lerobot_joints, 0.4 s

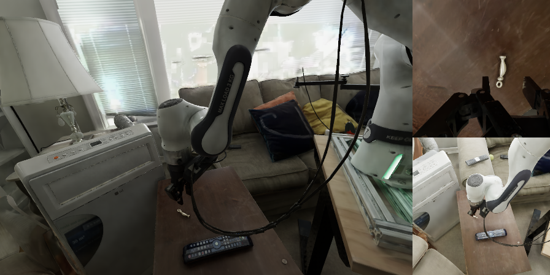R joints 12 48 8 -108 -19 157 44, 573 218 92, 3 -1 -100, 14 99 -1, 41. Camera 289 581 529, 40 -81 -42, -91 -40 -8
{"j1.pos": 12.0, "j2.pos": 47.6, "j3.pos": 7.7, "j4.pos": -108.2, "j5.pos": -19.1, "j6.pos": 157.0, "j7.pos": 43.7, "grip.pos": 49}

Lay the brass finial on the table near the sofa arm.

{"j1.pos": 11.4, "j2.pos": 54.7, "j3.pos": 8.3, "j4.pos": -100.3, "j5.pos": -17.0, "j6.pos": 155.0, "j7.pos": 45.4, "grip.pos": 48}
